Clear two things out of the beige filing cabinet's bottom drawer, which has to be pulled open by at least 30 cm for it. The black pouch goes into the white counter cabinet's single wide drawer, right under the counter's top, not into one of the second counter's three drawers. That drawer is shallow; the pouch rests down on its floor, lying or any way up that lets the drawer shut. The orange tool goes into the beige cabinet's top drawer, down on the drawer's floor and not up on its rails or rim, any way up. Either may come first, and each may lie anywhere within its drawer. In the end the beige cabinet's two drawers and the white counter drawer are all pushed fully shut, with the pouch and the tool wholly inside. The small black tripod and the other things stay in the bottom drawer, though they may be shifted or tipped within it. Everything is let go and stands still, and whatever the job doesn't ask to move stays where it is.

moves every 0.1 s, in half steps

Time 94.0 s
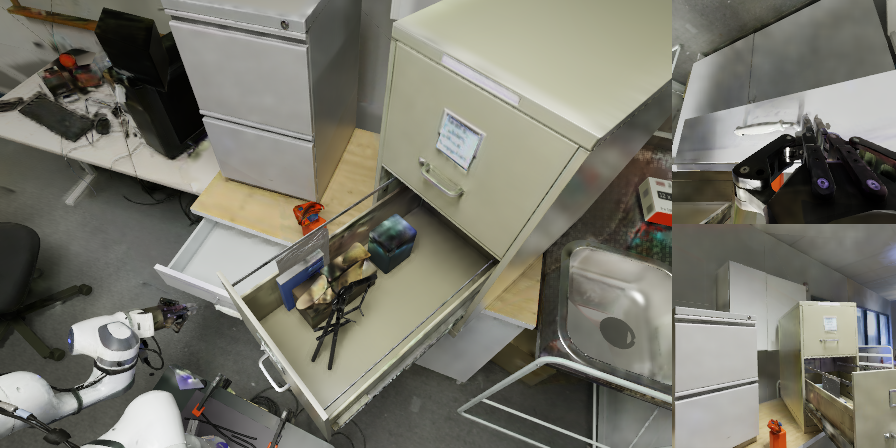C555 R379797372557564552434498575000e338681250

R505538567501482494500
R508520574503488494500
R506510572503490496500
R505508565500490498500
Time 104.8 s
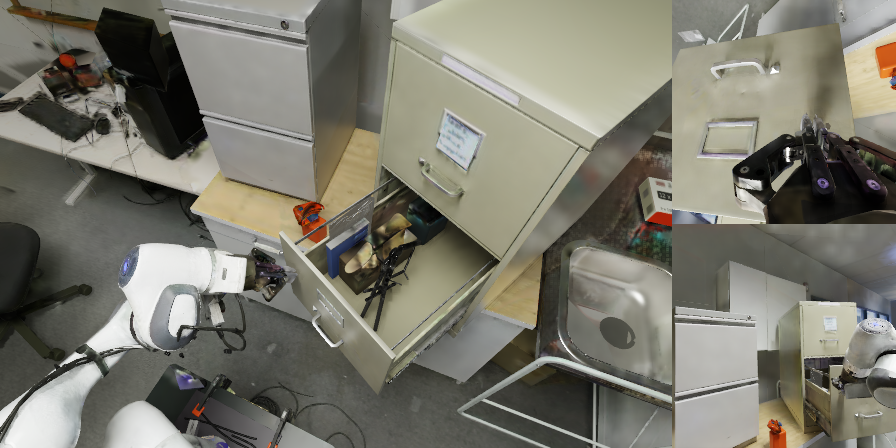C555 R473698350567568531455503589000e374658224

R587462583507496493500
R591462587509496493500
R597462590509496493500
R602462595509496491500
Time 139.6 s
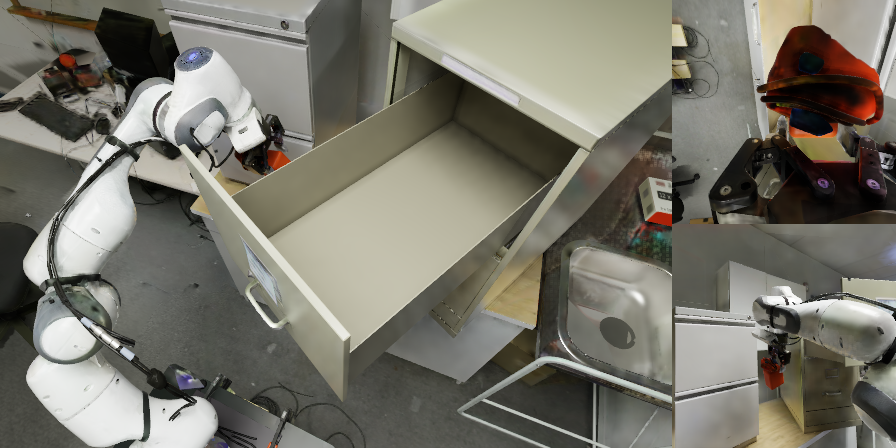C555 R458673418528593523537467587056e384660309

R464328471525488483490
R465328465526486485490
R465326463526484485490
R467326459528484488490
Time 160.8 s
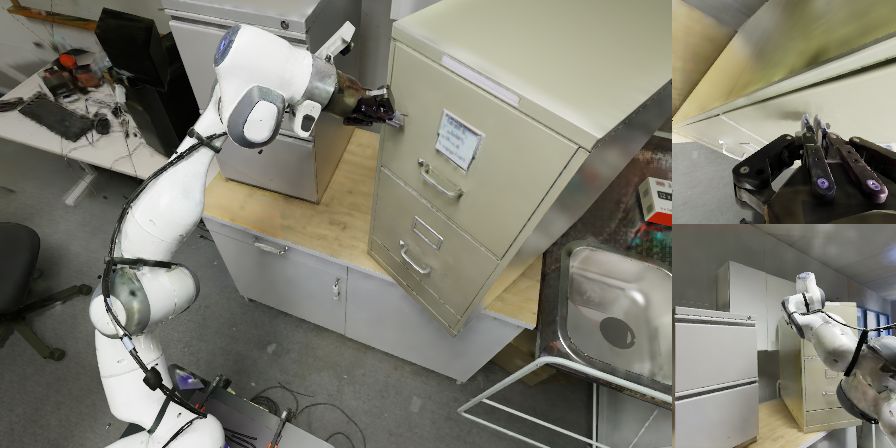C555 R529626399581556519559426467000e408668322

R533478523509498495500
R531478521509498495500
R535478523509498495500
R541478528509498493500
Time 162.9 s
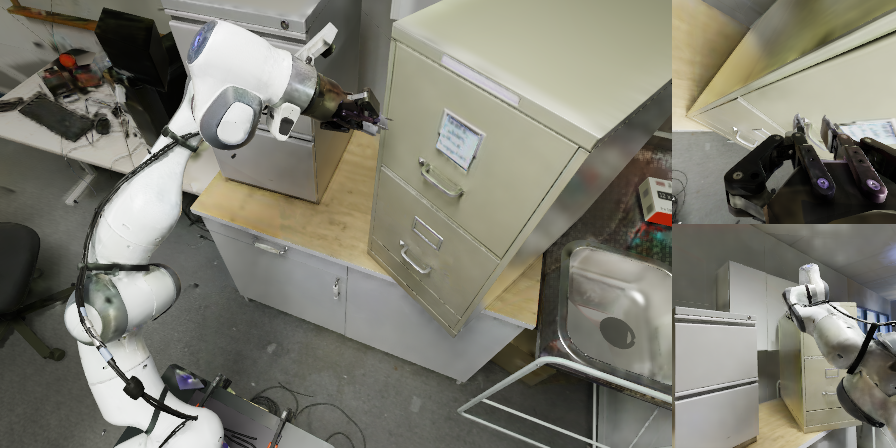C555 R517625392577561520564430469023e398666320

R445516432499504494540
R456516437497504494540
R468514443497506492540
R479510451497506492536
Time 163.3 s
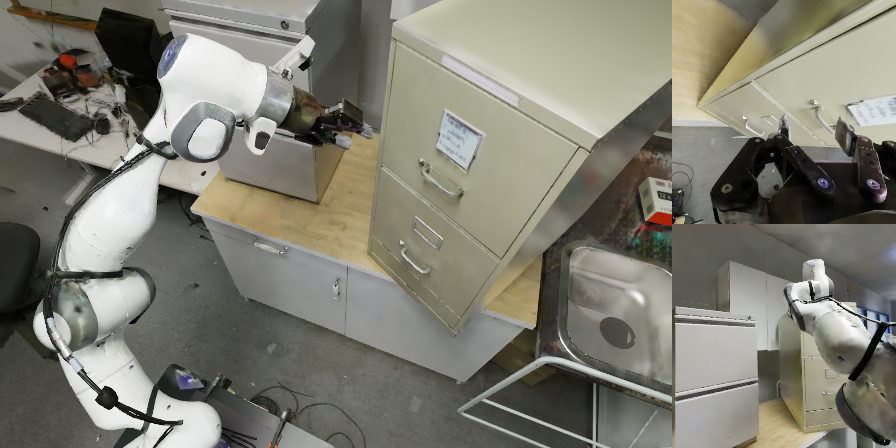C555 R509627386576561521565430469056e386667318

R486506458497506492528
R489504462497504492519
R493500467497504492511
R492500469499504492500
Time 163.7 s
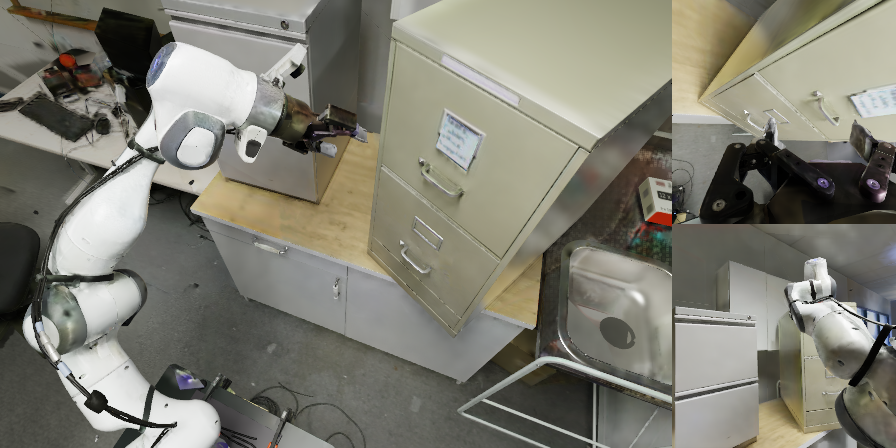C555 R506628383576561520564430469079e382669317

R492498469499504492500
R492498471499504492500
R494498473499504492500
R499496478499504492500
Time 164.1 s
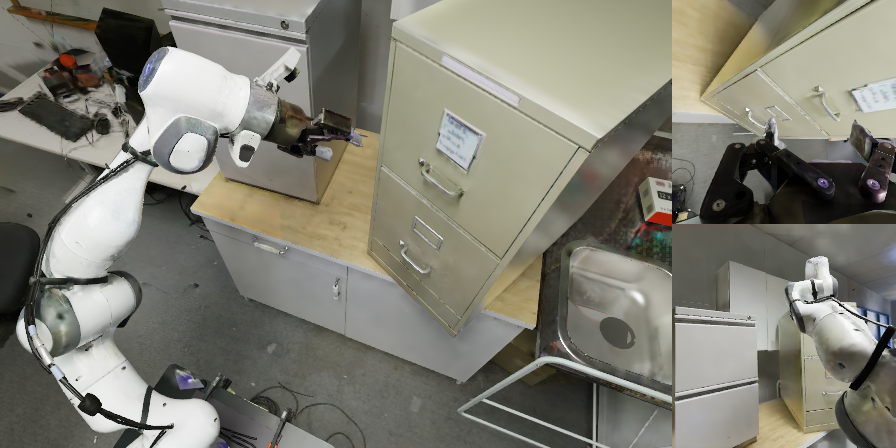C555 R503629380576561520564430468079e378669317

R503496480497504492500
R506494483497504492500
R508494483497504492500
R508494483499502492500
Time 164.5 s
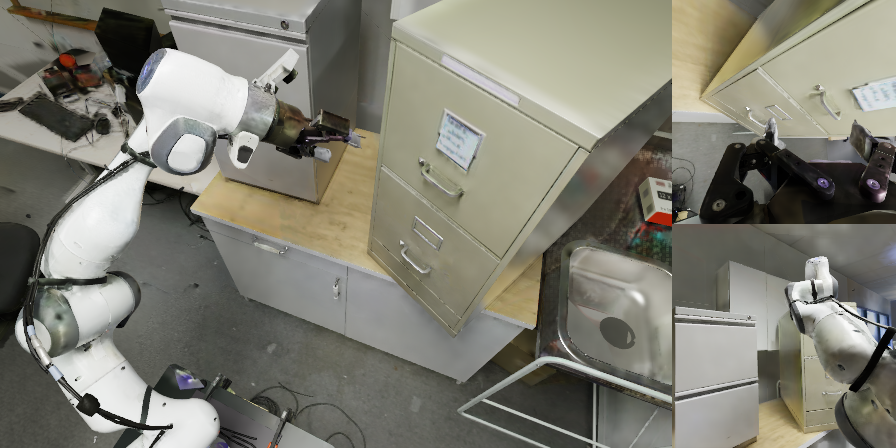C555 R503629380577561519564430468079e378670317

R508492483499502492500
R506496487499502494500
R501498492
hold
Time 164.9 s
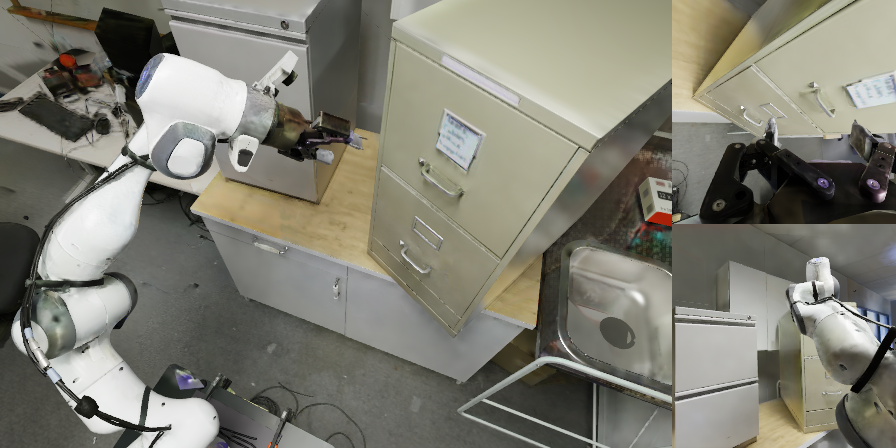C555 R504628378579559518561428468079e376670316

hold
hold
hold
hold
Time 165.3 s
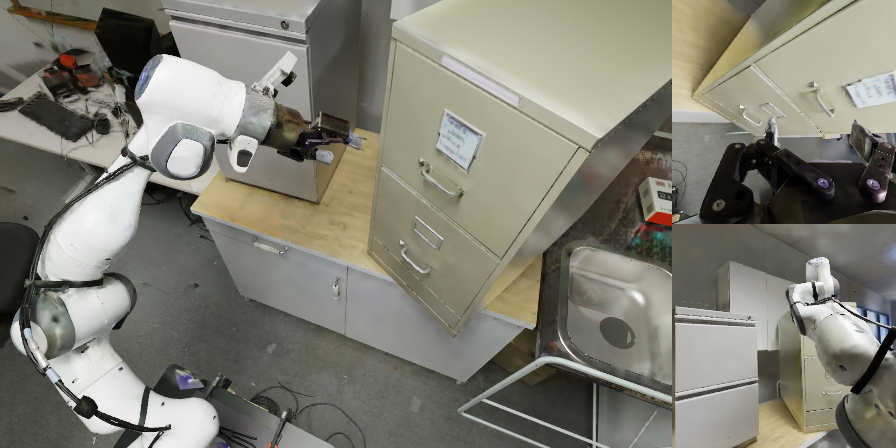C555 R504628378579558518561427468079e376670316

hold
hold
hold
hold
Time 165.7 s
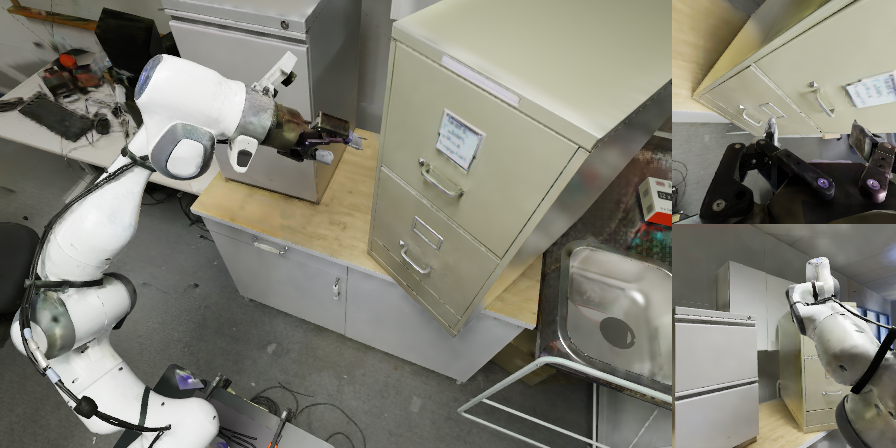C555 R504628378579558518561427468079e376670316

hold
hold
hold
hold
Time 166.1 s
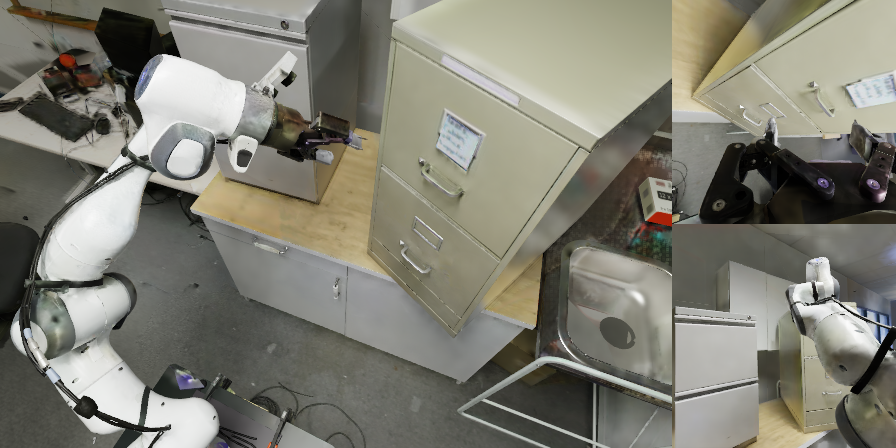C555 R504628378579558518561427468079e376670316

hold
hold
hold
hold
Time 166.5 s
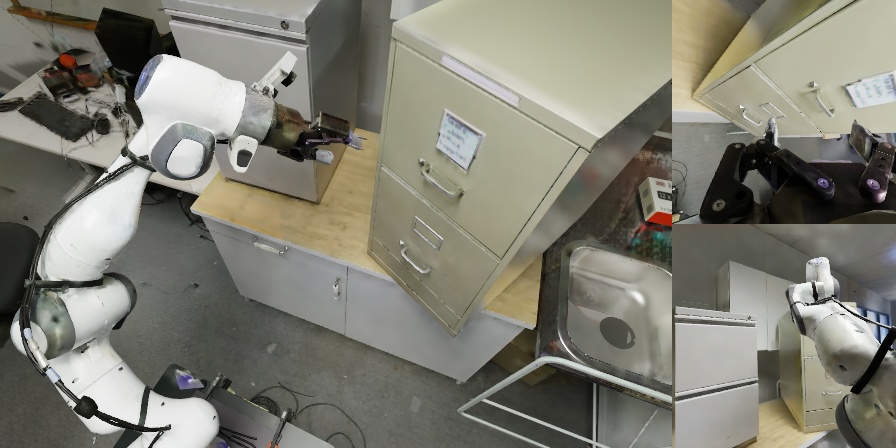C555 R504628378579558518561427468079e376670316

done
